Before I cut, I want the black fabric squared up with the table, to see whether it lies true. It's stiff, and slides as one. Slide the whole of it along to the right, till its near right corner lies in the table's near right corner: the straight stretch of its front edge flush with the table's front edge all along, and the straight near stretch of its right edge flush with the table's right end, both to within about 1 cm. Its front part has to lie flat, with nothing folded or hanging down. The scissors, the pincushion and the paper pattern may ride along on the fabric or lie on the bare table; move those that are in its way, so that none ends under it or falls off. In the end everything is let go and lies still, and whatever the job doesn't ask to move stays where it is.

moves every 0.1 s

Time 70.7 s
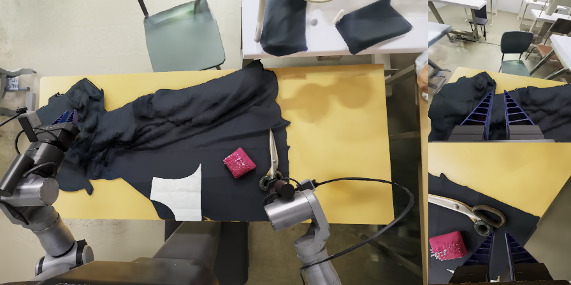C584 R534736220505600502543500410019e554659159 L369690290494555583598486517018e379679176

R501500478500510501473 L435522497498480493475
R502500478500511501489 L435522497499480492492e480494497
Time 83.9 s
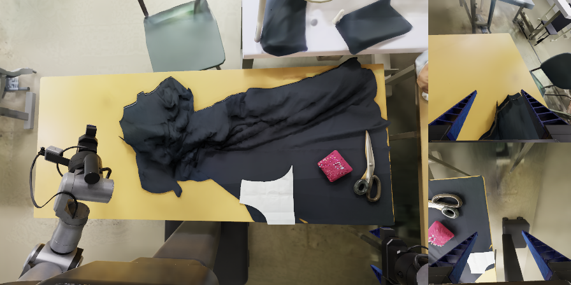C584 R605720182500600500499500400102e564627142 L370715270451570552537463585103e372677178

done
